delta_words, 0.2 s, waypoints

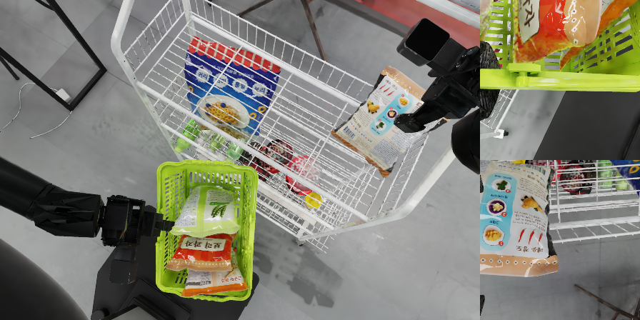R 346 572 299, 2 92 38, 57 -33 75, 97. L -197 883 64, 23 97 2, -96 22 16, 7. Camera 749, 0 96 28, 100 0 0

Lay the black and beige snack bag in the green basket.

R right 6 down 17 away 6 tipaway 0 close 1 L right 0 tipaway 0 close 7
